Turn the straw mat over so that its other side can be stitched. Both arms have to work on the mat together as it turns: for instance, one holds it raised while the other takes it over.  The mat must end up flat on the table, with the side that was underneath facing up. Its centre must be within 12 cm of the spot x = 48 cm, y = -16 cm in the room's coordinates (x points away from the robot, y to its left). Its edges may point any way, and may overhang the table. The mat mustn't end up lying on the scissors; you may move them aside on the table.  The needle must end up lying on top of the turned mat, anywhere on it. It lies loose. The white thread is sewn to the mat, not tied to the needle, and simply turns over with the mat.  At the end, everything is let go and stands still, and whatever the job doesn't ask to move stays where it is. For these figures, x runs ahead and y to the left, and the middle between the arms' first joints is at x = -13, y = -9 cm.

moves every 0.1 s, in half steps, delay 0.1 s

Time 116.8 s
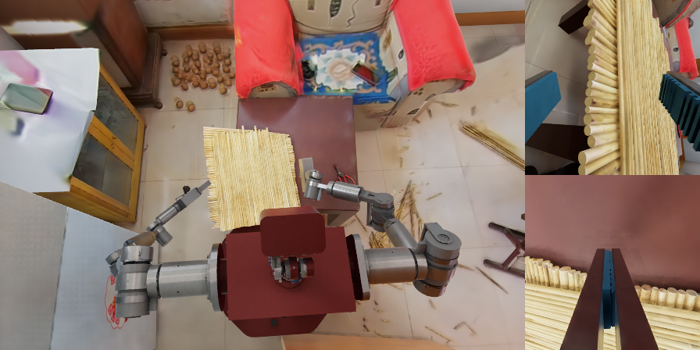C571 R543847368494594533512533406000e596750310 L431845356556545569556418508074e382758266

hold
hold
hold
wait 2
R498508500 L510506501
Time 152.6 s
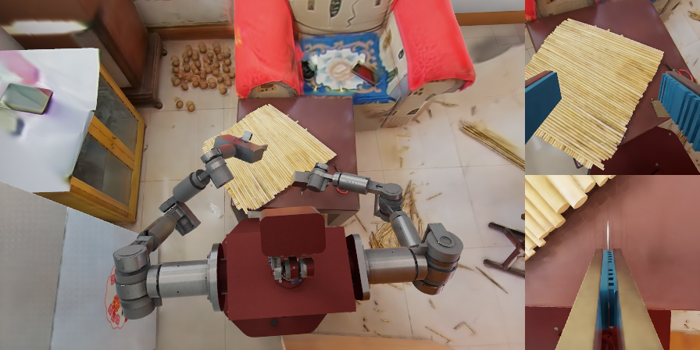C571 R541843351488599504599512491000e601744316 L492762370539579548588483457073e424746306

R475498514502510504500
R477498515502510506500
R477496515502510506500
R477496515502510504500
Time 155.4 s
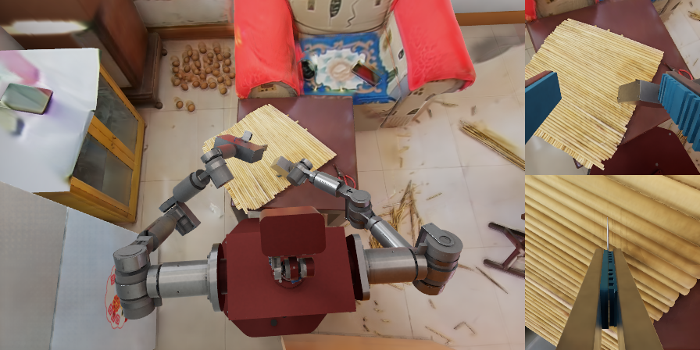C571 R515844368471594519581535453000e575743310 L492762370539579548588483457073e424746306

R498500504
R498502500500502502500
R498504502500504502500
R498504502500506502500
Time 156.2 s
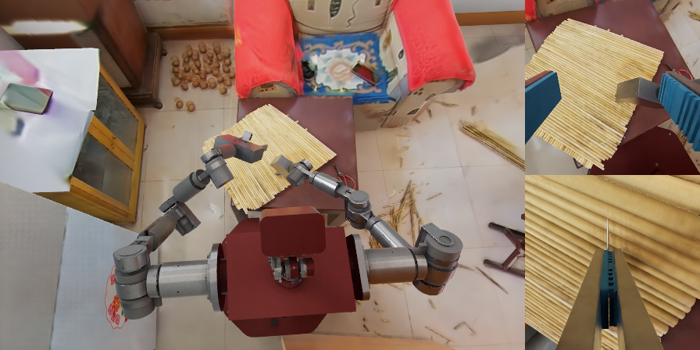C571 R514844370469592522576538448000e574743309 L492762370539579548588483457073e424746306

R496504502500506502500
R496504500500506502500
R496502500500504504500e511498509
R498504502502504504500e511498511
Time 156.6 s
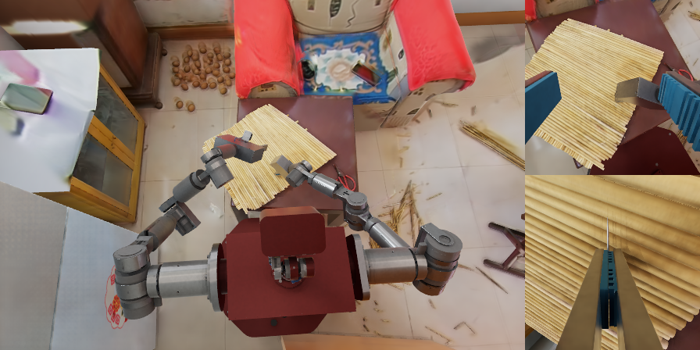C571 R513845370468592523573540445000e573744308 L492762370539579548588483457073e424746306

R500506500
hold
hold
hold
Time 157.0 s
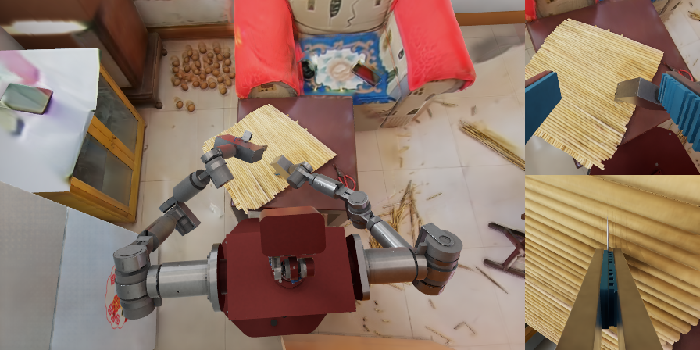C571 R513846370467591525572541444000e574744309 L492762370539579548588483457073e424746306

hold
R500500500500502500514
R500500500500502500512
hold
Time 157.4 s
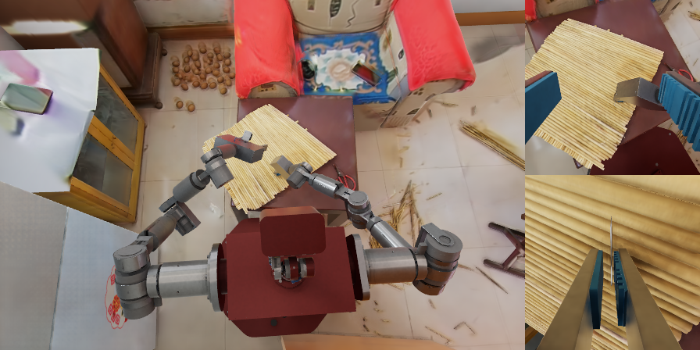C571 R513846370467591525571541443010e574744309 L492762370539579548588483457073e424746306

hold
hold
hold
R504488496500500500517
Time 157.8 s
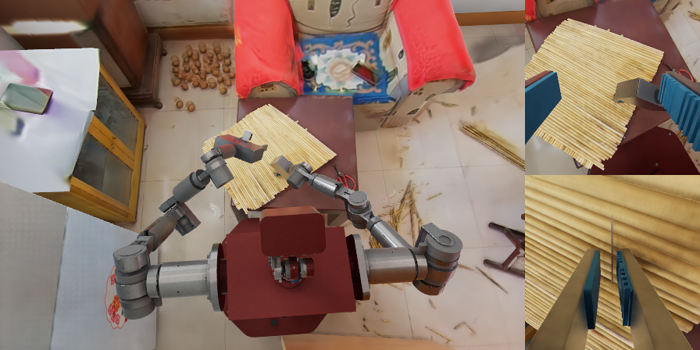C571 R513846370467591525571541444012e575744309 L492762370539579548588483457073e424746306

R508478495500500500517
R510476493500498500505
R510474497
R512476495
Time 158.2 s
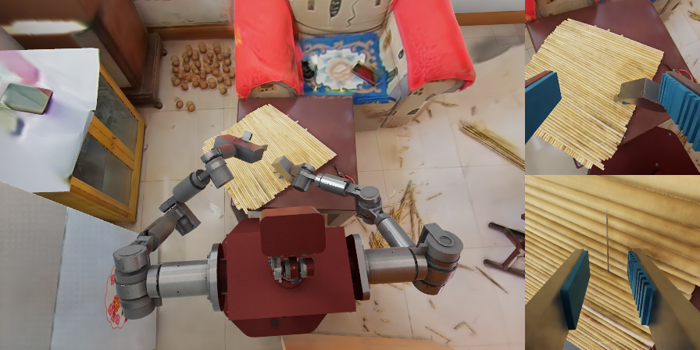C571 R514842368467591524571541443029e585744313 L492763370539579548588483457073e424746306

R510476495
R510476497500500498515
R510476495500500498515
R510476495
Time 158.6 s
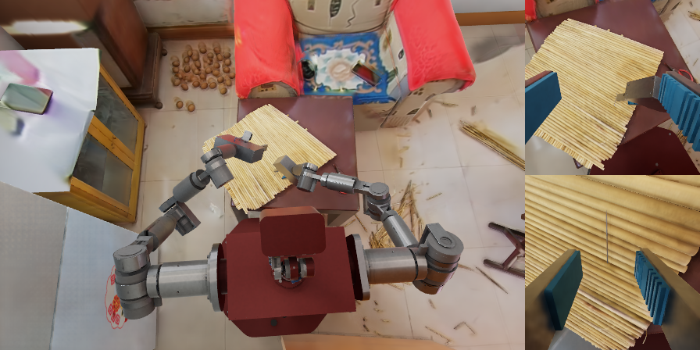C571 R516837367467591524572540443042e591743316 L492763370539579548588483457073e424746306

R508474495
R510474495
R510478495e522506497
R506488498e512508493
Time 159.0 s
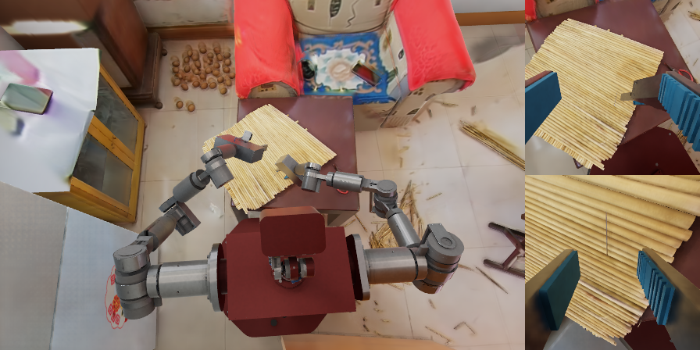C571 R518831366468591524572541443044e596742318 L492763370539579548588483457073e424746306

hold
hold
hold
hold
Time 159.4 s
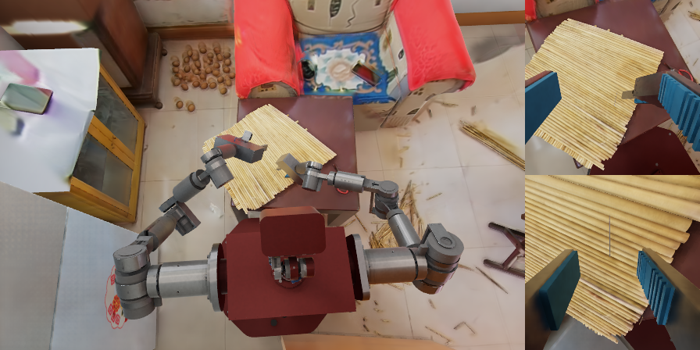C571 R519830366468591525572541443044e598742317 L492763370539579548588483457073e424746306

hold
hold
hold
hold
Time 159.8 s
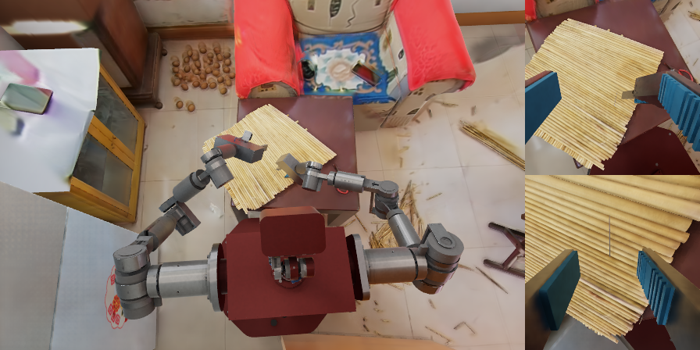C571 R519830366468591525572541443044e598742317 L492763370539579548588483457073e424746306

hold
hold
hold
hold
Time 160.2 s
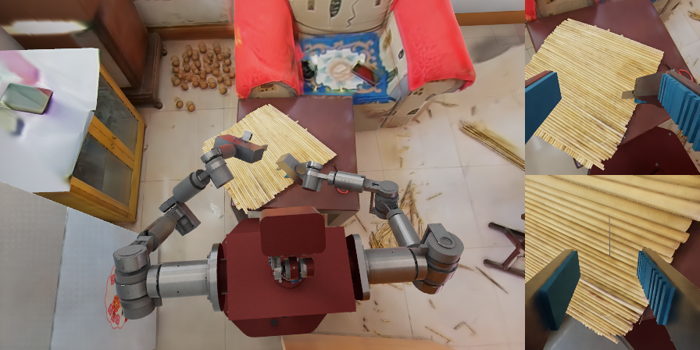C571 R519830366468591525572541443044e598742317 L492763370539579548588483457073e424746306

hold
hold
hold
hold
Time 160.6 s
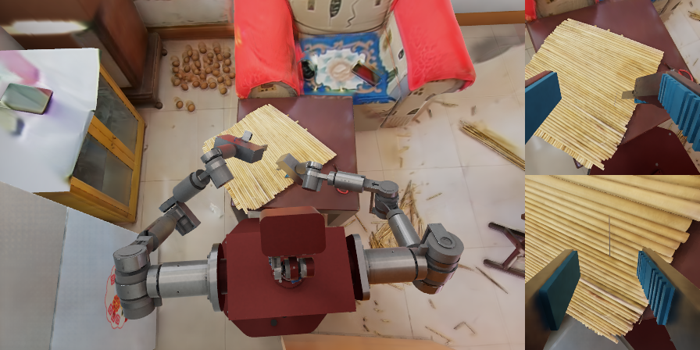C571 R519830366468591525572541443044e598742317 L492763370539579548588483457073e424746306

done
